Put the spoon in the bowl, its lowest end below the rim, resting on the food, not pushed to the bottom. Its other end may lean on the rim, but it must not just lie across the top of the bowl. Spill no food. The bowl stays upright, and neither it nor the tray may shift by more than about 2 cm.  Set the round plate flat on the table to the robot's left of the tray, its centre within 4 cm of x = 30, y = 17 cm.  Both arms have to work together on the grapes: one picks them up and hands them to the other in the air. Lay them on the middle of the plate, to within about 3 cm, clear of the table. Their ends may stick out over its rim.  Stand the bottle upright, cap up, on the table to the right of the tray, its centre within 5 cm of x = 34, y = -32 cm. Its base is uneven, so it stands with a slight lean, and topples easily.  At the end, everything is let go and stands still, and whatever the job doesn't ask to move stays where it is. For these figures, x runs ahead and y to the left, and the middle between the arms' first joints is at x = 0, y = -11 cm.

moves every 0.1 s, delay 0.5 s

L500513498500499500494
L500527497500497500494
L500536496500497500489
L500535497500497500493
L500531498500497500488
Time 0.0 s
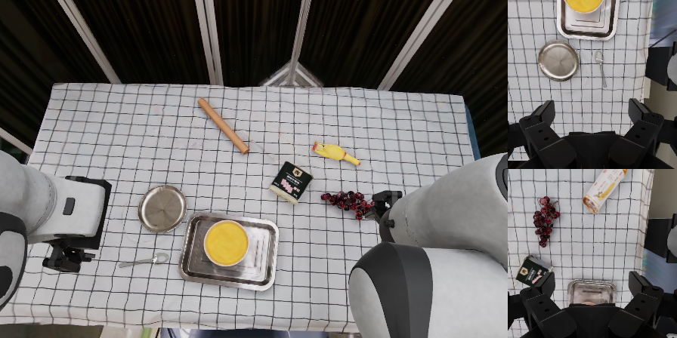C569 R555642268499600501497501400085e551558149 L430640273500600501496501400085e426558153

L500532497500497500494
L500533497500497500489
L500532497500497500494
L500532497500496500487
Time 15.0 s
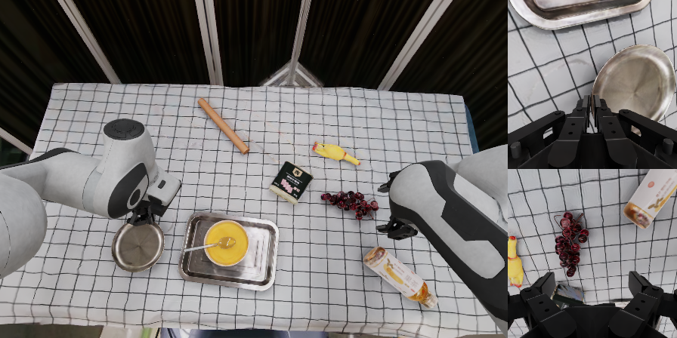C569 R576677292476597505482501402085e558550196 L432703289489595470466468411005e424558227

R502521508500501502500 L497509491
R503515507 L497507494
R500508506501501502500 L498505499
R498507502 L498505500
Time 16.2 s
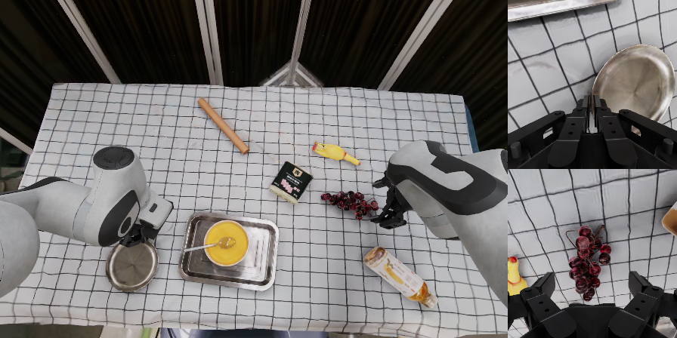C569 R580695301468594507477500403085e559557219 L428709279489595471466469411005e423557225

hold
hold
R497510502 L500500500500500500517
R494520503501499500500 L500499500500500500517
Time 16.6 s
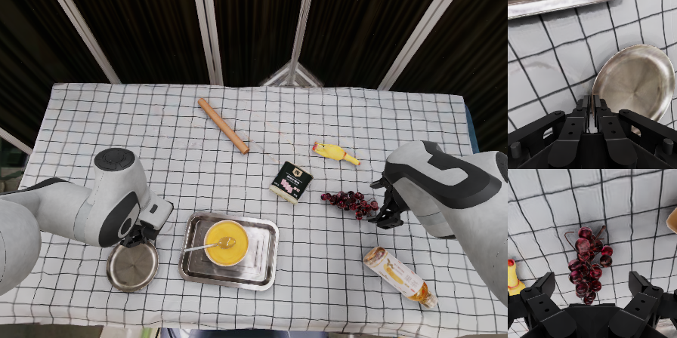C569 R579698301467594507476499403085e559558221 L428711279489595471466469411005e423558226

R493525503 L500499500500500500516
R494521503 L500498500500500500507
R495513503 L501485503
R496511502 L502473506
R498508501 L502477504
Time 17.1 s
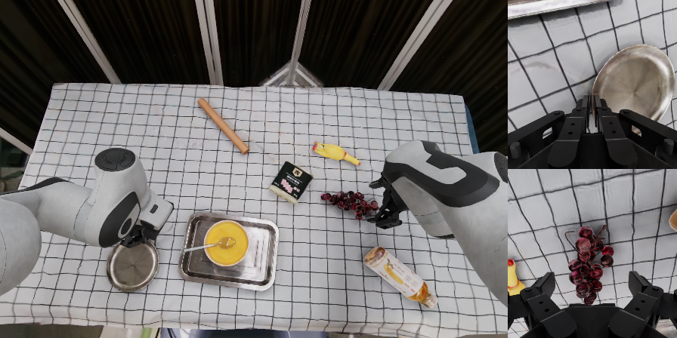C569 R578700301467594508477500403085e559559222 L428711279489595471466469411011e423558226

R500503501500500500460 L502482500499500500511
R501500501500500501460 L501487498499500499511
R500500500500500501460 L501481499500500499509
R500501500500500500460 L501481499
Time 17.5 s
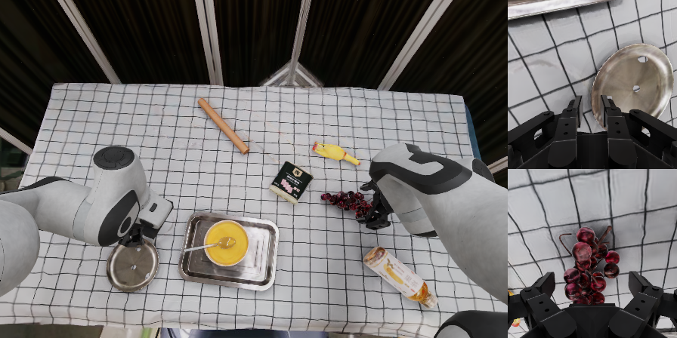C569 R576708302467594508477500403085e559562228 L428707280489595471466469411022e424557224

R499501500500500500460 L502490498
R499502499500500500460 L501493498499500500506
R500502499499500500460 L501492499499500500506
R500502499499500500460 L501490499500500500505
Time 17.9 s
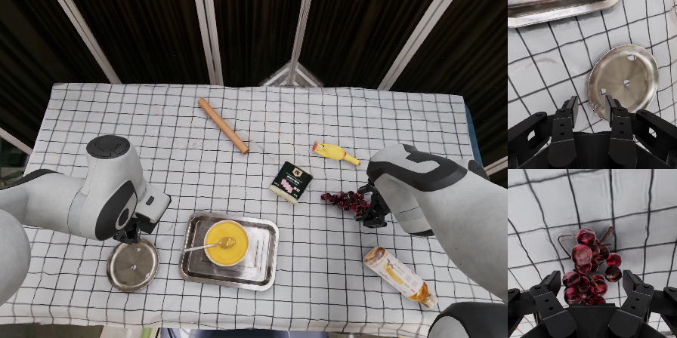C569 R575709302467594508477500403067e559563230 L428699281489595471466469411033e426554218

L501491499
L501493498
L501493499
L501495499
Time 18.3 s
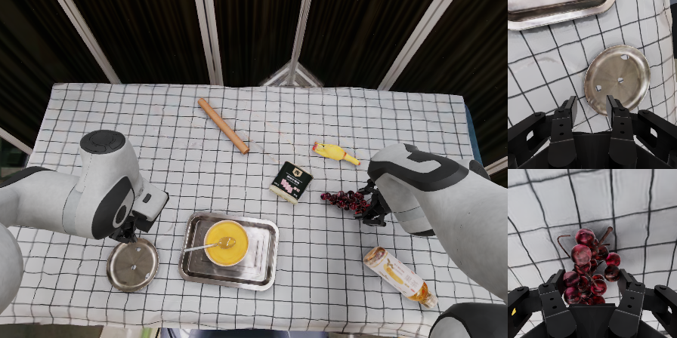C569 R575709303467594508477500403060e559563230 L428695281488595471466469411038e428553213

L501497499
L502499498
L502500499
hold
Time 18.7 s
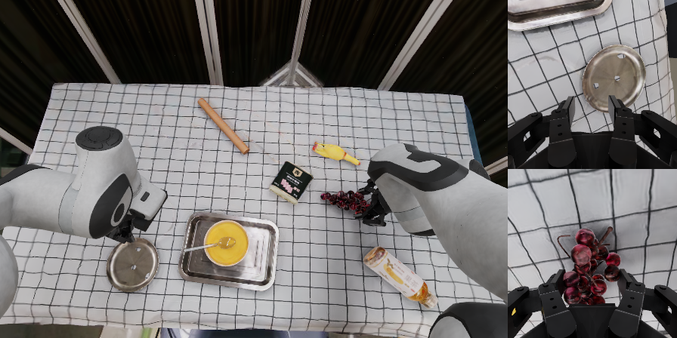C569 R575709303467594508477500403060e559563230 L428692281488595472467469411040e428552211

hold
hold
hold
hold
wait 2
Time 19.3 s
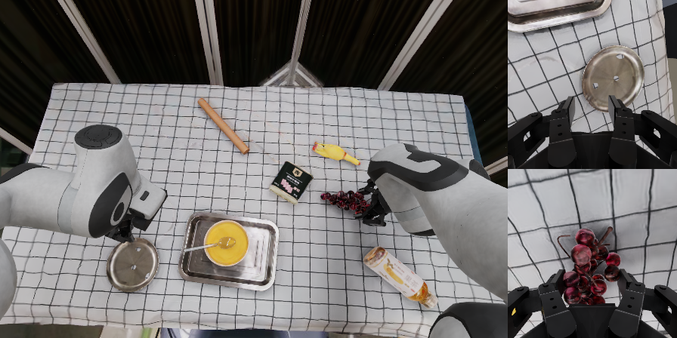C569 R575709303467594508477500403060e559563230 L429691281488595471467469411040e429552210

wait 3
R499487499 L504494502501498498500
R499472499 L509489505502497496500
R499463499 L510487505502497496500
R494462498 L510490504502497497500
R489469497 L511491505502496497500
R486472498 L510491506502497497500
R481477498 L512489507502497496500
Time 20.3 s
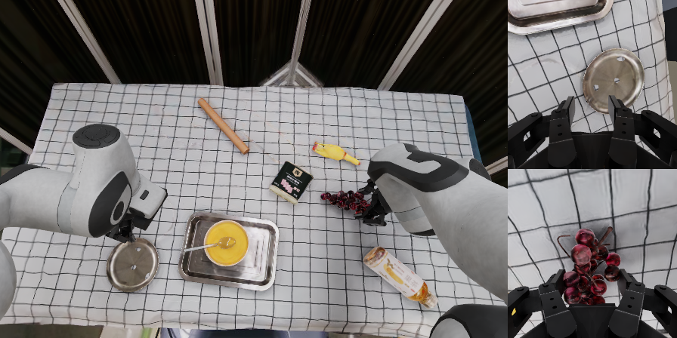C569 R575707303467594507477500403060e559562228 L430690282491596472467471410040e429552209

R476483497 L515489507503496495500
R468490498 L518488509503495495500
R466494499 L518489509503495496500
R469498498 L519491510503495496506
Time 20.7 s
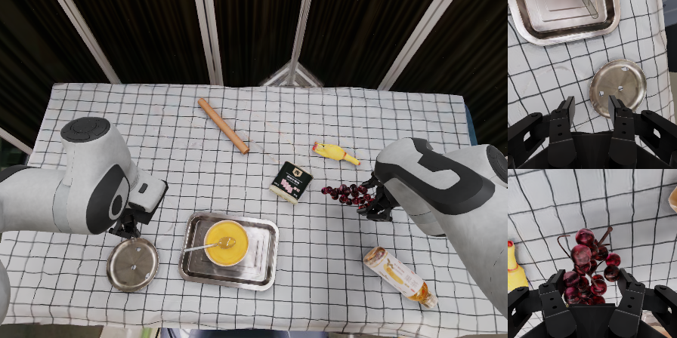C569 R572693303467594508477500403060e558556217 L434685284497597475471475408040e430551205

R469498498 L518491510503495495506
R468497500 L519492510503496495508
R467497499 L519493510503496496500
R468498499 L520496511503496496506
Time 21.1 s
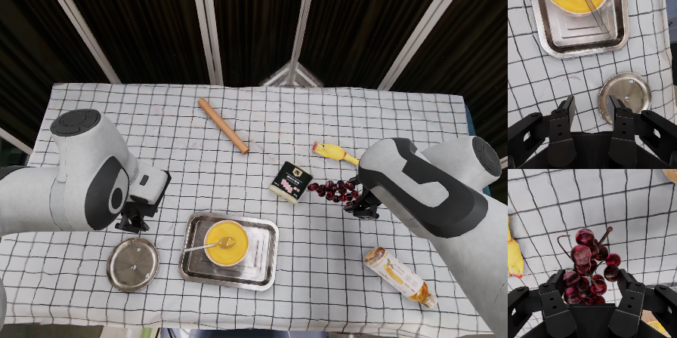C569 R560687303467594507478499403060e556553211 L440680287505598478475480405040e431550202

R468498499 L520497511502496496500
R467498500 L519498511502496496506
R467498499 L520498512502496497500
R467498499501500500490 L520499512503496497507
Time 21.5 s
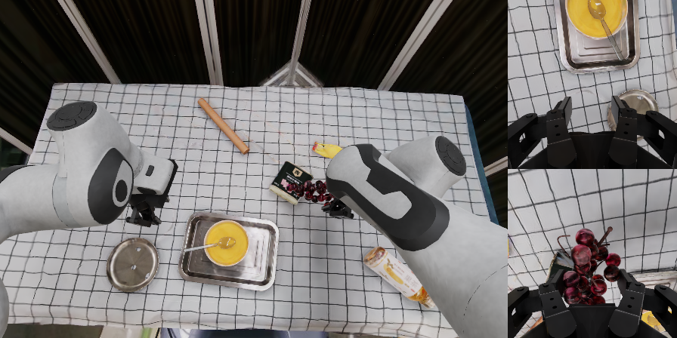C569 R546687303467594507478499403060e553553209 L448676291513598483480486403048e432550201

R468498500 L521499511503496497505
R468499500 L520500512503496496508
R468499500 L520500512502496496500
R467499501 L520499512502496496507
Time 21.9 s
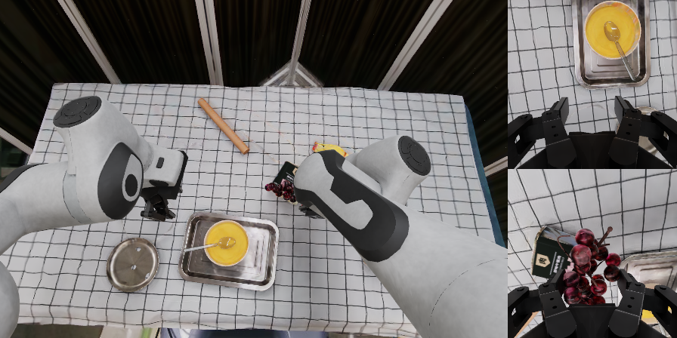C569 R532687302467594507478499403060e550553209 L456674295520597487485490402056e432550202

R468498501 L520499512502496497500
R481498502 L512500507502498498500
R485498502 L510501506501498498500
R485498501 L509501507501497498500
